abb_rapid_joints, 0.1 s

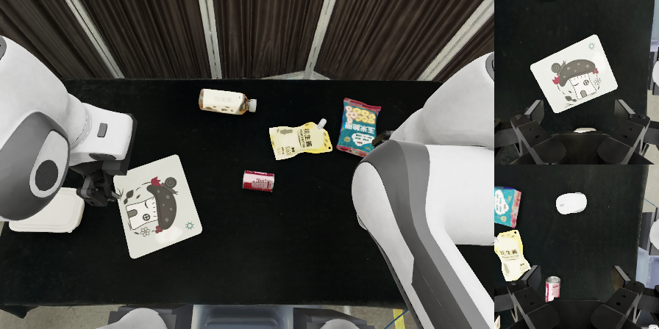R joints 1 -41 1 -153 1 112 46, 330 -241 310, 1 1 -100, -100 0 -1, 85. L joints 0 -42 0 -154 -1 113 45, 330 249 307, 1 -1 -100, -100 0 -1, 85. Camera 148 -11 845, 37 2 -93, 5 -100 0
T_ROB_R: MoveAbsJ [0.6,-41.5,0.5,-152.9,0.9,111.8,46.0], vmax, fine, tool0;
T_ROB_R: g_MoveTo 84.9;
T_ROB_L: MoveAbsJ [-0.1,-41.7,0.2,-153.6,-0.6,112.7,45.4], vmax, fine, tool0;
T_ROB_L: g_MoveTo 84.9;

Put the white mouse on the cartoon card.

T_ROB_R: MoveAbsJ [1.1,-40.4,-0.8,-153.5,0.4,112.9,42.0], vmax, fine, tool0;
T_ROB_L: MoveAbsJ [0.1,-41.1,1.5,-153.1,0.4,112.7,48.4], vmax, fine, tool0;
